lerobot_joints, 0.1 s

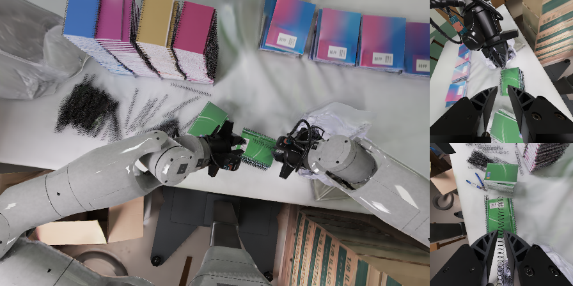R joints 41 -50 -60 -114 91 28 22, 366 -97 176, 5 39 -92, 94 -32 -9, 11. L joints 155 32 -151 -124 -50 20 -31, 360 19 253, 18 -64 -74, -92 16 -37, 30. Camera 333 83 931, 4 1 -100, 14 -99 -1
{"right_j1.pos": 41.1, "right_j2.pos": -50.3, "right_j3.pos": -59.7, "right_j4.pos": -113.7, "right_j5.pos": 91.5, "right_j6.pos": 28.4, "right_j7.pos": 22.1, "right_grip.pos": 13, "left_j1.pos": 155.4, "left_j2.pos": 31.5, "left_j3.pos": -151.4, "left_j4.pos": -124.2, "left_j5.pos": -50.4, "left_j6.pos": 20.1, "left_j7.pos": -30.7, "left_grip.pos": 33}

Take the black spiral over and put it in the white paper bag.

{"right_j1.pos": 42.3, "right_j2.pos": -49.5, "right_j3.pos": -60.7, "right_j4.pos": -115.4, "right_j5.pos": 90.6, "right_j6.pos": 28.9, "right_j7.pos": 19.4, "right_grip.pos": 0, "left_j1.pos": 155.3, "left_j2.pos": 31.4, "left_j3.pos": -151.4, "left_j4.pos": -124.3, "left_j5.pos": -50.4, "left_j6.pos": 20.2, "left_j7.pos": -30.5, "left_grip.pos": 34}
